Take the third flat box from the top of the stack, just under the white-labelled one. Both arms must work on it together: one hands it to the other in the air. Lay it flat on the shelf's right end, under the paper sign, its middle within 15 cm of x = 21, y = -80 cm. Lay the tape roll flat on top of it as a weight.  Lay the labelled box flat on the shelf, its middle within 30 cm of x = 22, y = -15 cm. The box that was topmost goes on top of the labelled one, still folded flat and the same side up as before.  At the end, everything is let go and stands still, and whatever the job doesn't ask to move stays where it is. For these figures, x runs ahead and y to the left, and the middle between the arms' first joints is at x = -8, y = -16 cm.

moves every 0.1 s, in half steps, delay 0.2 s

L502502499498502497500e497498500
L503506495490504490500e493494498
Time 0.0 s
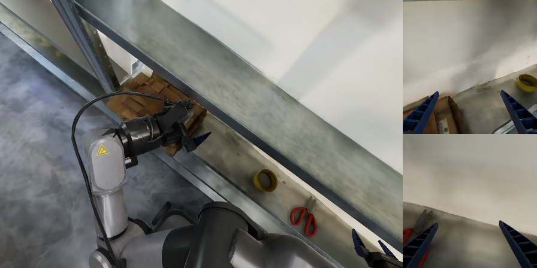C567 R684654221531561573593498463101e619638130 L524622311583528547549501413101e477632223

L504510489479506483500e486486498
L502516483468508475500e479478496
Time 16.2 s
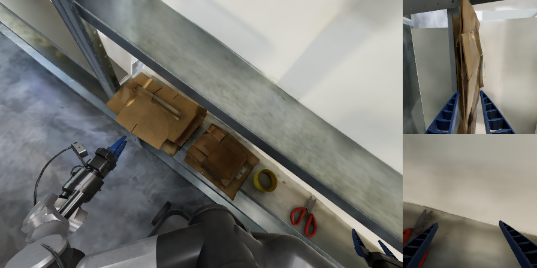C567 R684654221531561573593498463101e619638130 L459668304541523588511403520031e458599219

hold
hold
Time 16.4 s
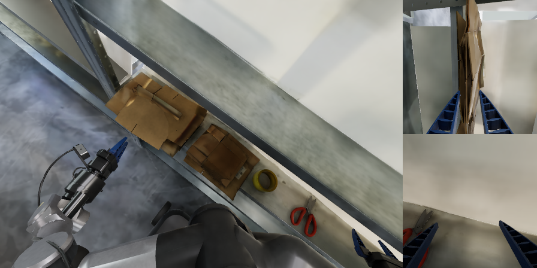C567 R684654221531561573593498463101e619638130 L459668304541522589510403520031e458600219

hold
hold
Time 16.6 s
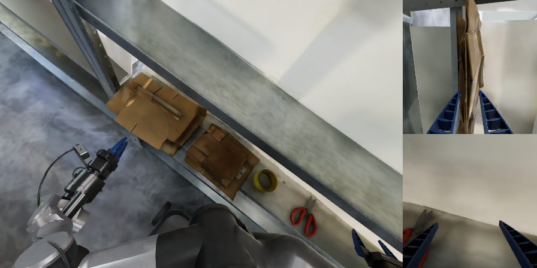C567 R684654221531561573593498463101e619638130 L459668304540522589510403520031e458601220

L505504516506500495500
L509508531514500492500
L518510542519500492500
L519512546521500491500
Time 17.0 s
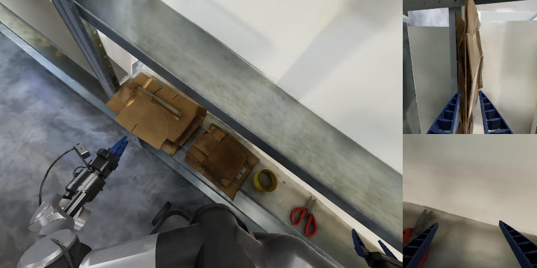C567 R684654221531561573593498463101e619638130 L460669307541517590507401515031e460606222

L517508538517500492494
L515506532511500494494
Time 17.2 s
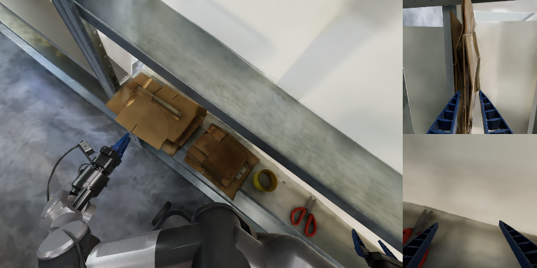C567 R684654221531561573593498463101e619638130 L462670311542509591504400508031e462613225

L507502515506500498472
L502500506502500499475
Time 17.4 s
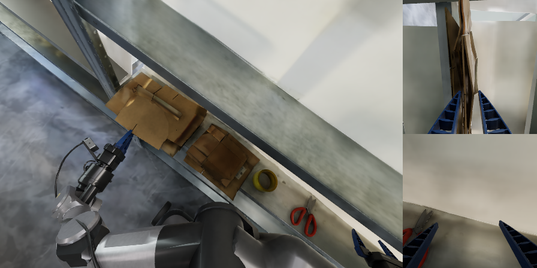C567 R684654221531561573593498463101e619638130 L463671314542504591502400504026e465617229

L500500500500498500488
L500500500500500500493
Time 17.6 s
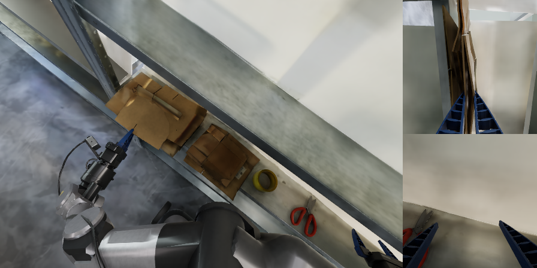C567 R684654221531561573593498463101e619638130 L464671315542503591501400503008e465619229

L497500500500500500493
L497500500498500501493
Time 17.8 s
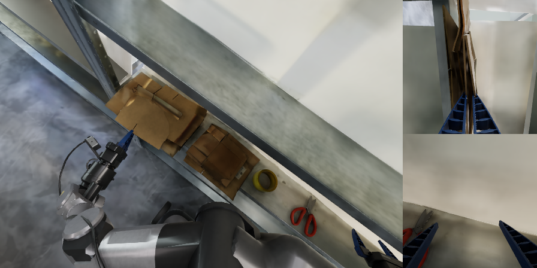C567 R684654221531561573593498463101e619638130 L464671315542503591501400503008e465619229

L500480500502500499493
L500460500
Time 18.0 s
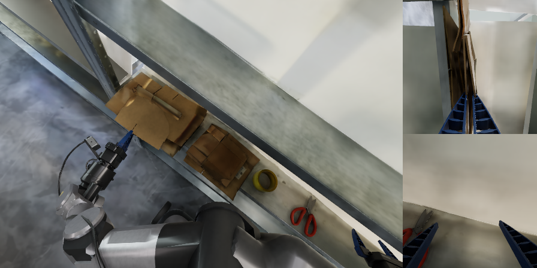C567 R684654221531561573593498463101e619638130 L464671315541503591501400503008e465618229

L498452501504500499493
L497454500506500498493e490478475
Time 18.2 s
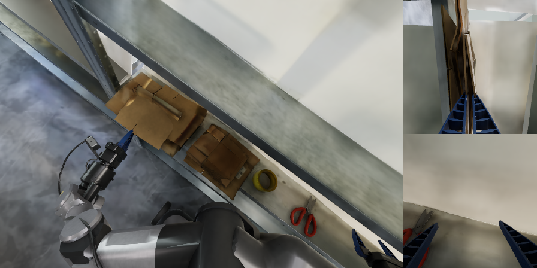C567 R684654221531561573593498463101e619638130 L464668315541502591501400502008e464616227

L497474500e498492481
L497490500
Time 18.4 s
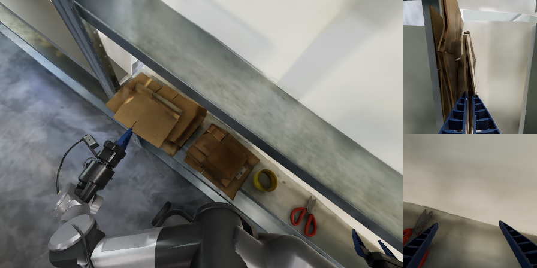C567 R684654221531561573593498463101e619638130 L464663315542501591500400501008e462613225

hold
hold
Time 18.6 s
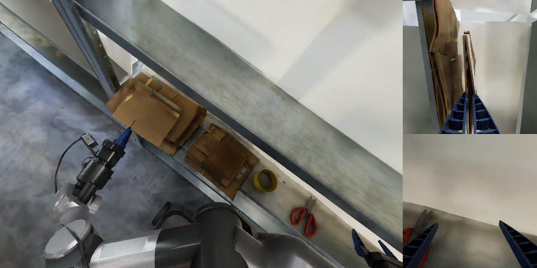C567 R684654221531561573593498463101e619638130 L464662315541500591500400500008e462613224

R485504507508494501500 L515498490500502500493
R471510512518490501500 L530496484500506500493
R442526520535482506500 L564496462500512500493
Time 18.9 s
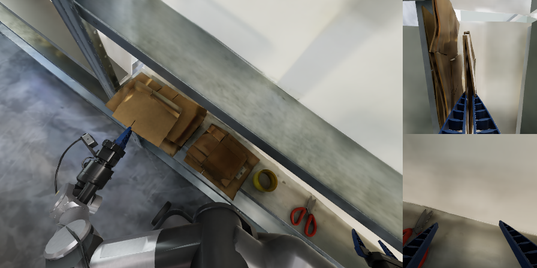C567 R683654222529558576594498466101e617638130 L465662315542500591500400500008e462612223

R415534531550472509500e425480475 L593496447500516500493
R397540527548472526500e449480477 L612496435499520498493
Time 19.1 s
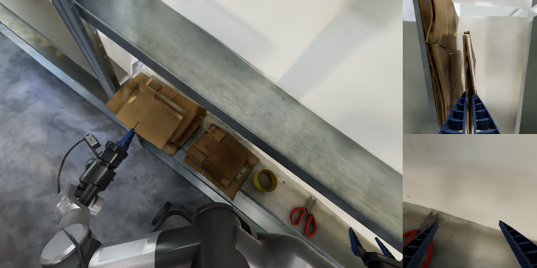C567 R677654225523548585596501474101e611637129 L471661312546500589501400499008e462610220

R386542523540472538500 L615496433499520498493
R395524521525478542494 L615496433499520498493
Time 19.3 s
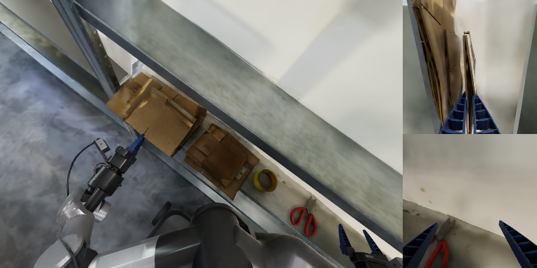C567 R667658229510532594598512486101e605636128 L482661305552500585501400499008e462608215

R408514516512484544494 L615494433499520498493
R414504514504484545485e515482473 L616494435499520498493e512490460
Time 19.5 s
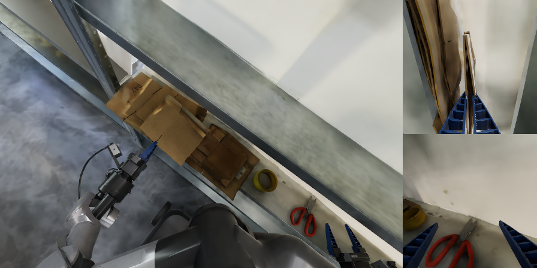C567 R655660231497522597596528497099e602636128 L495661299558500581501400500008e462606211

R416504510500484548488e524480469 L616494435499520498493e513496462
R408506506492480552482 L616492435502520499493
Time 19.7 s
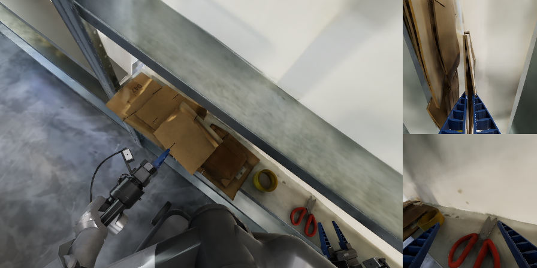C567 R647660233489518598590543503091e603635126 L507661292564501577501400500008e463604207

R407502507490482556488 L616492435500520497493
R402496508488480560483 L616494435499520498493
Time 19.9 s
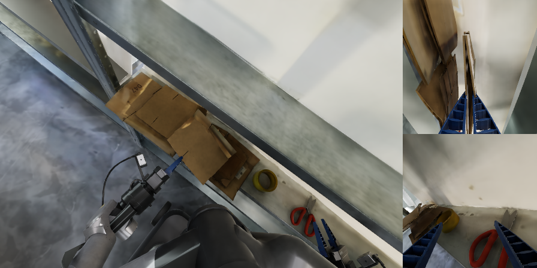C567 R638661234479517596579560507080e605633124 L519660285570500572501400499008e464604204

R397492507485480565488 L618494433499520498493
R397492507484480564482 L618492433499520498493
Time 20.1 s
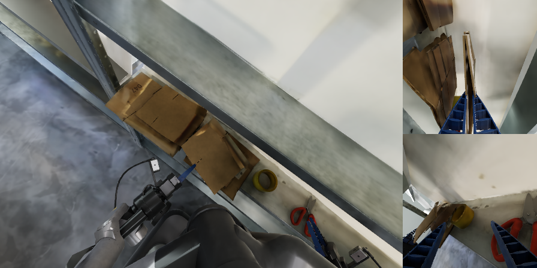C567 R628660234469515594563577508069e606633123 L531660278575500566501400499008e465604202

R397490507486478564488 L616492435499520498493
R407492507487480558485 L605490443500520497493
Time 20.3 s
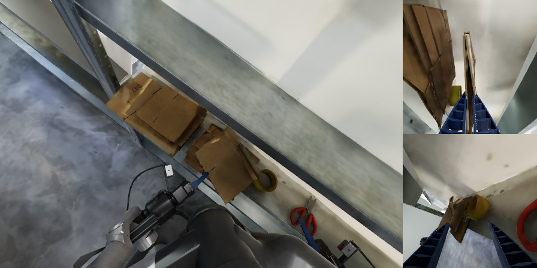C567 R617659235459512590542590507058e608633123 L544659271580501561501400500008e466605201

R415494508486484554490 L597492449500518497493
R440496504491488540491 L567494465500512497493
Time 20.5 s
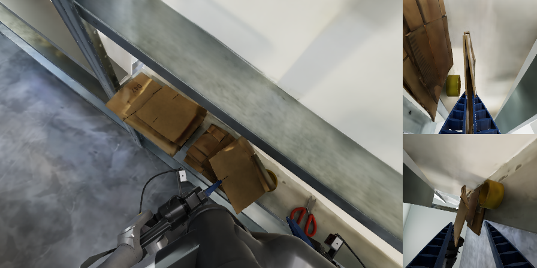C567 R607659236451507587521598504049e608633124 L555659265584501555501400500008e467606201

R461498502496492524500 L541492478500506497493
R484498502497496510500 L520496490
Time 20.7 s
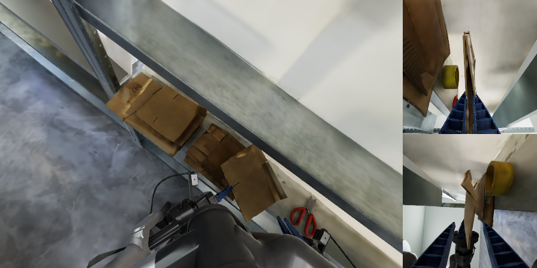C567 R600658236446502584505600501042e608634125 L562658261586500550501400500008e468608201

R494498502 L509496498
hold
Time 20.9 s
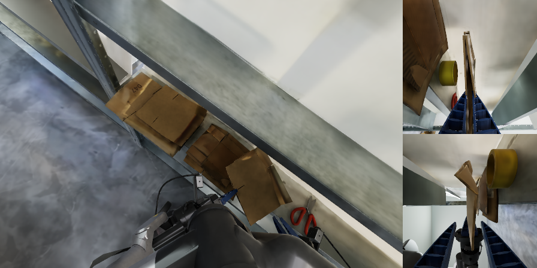C567 R598658236445500583500600500040e608635125 L564658259587500550501400500008e468609201

hold
hold
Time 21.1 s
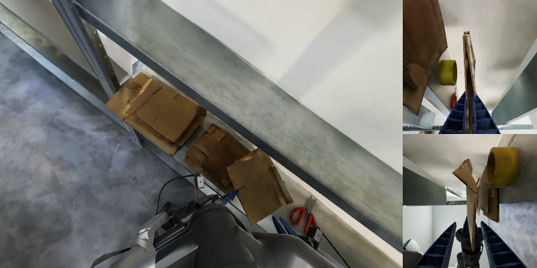C567 R598658237444500583500600500040e608635125 L565658260587500550500400500008e468609201

hold
R491502512
R484502522
R475502540
R468504550
